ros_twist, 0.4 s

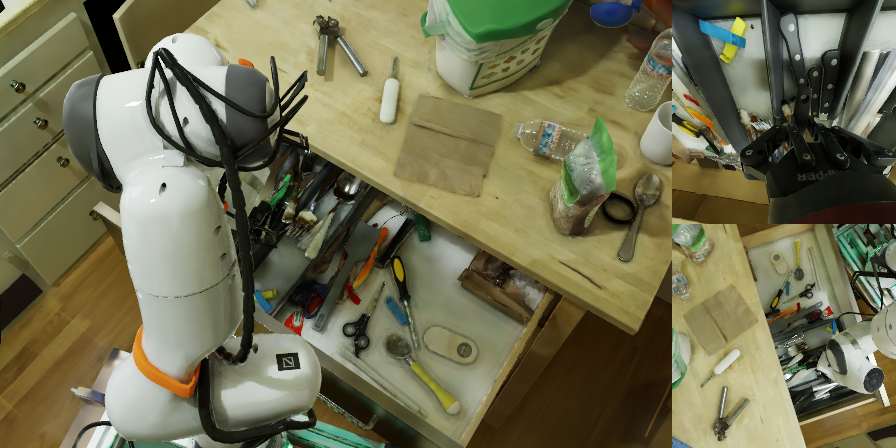R 423 174 -138, 21 -18 -96, 28 95 -12, 26. Camera -185 -219 1032, 48 17 -86, 33 -94 0

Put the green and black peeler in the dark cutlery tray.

twist: {linear: {x: 0.001, y: -0.002, z: 0.001}, angular: {x: 0.00, y: 0.00, z: 0.00}}
gripper: {position: 0.000}
